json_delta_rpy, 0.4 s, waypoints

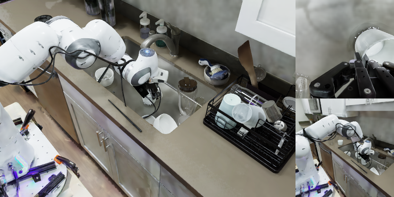R 713 -17 -129, 17 6 -98, 16 98 8, 7. Camera 17 -743 887, 47 52 -72, 73 -68 -1

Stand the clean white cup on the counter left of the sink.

{"arm": {"position": {"x": -14.2, "y": -3.0, "z": 95.4}, "rotation": {"roll": 0.2, "pitch": 0.2, "yaw": -0.4}, "grip": 0.00}}
